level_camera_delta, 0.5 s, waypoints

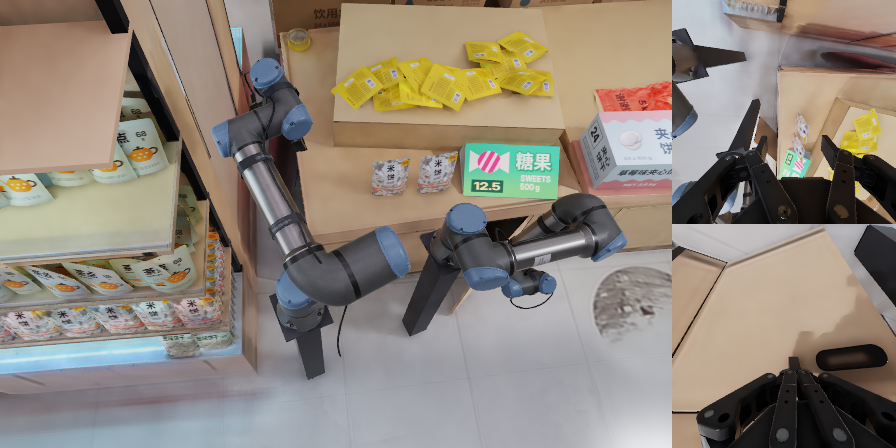R 695 1984 835, -33 73 60, -87 0 -48, 0. L -100 1153 873, 20 97 13, -20 -9 98, 70. Camera 2463, 0 89 46, 100 0 0

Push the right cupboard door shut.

R474505523504504503500 L500500500
